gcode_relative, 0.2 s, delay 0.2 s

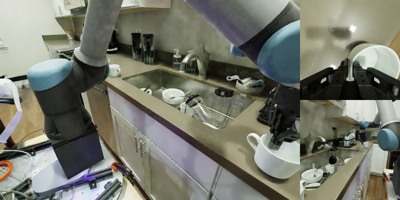R 399 -500 64, -8 -4 -100, -86 -50 9, 8. Camera -31 -505 348, 55 68 -48, 77 -64 -1

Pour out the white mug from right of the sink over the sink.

G91 G1 X-0.2 Y0.3 Z-0.4 A0.0 B0.0 C0.0 S0.0
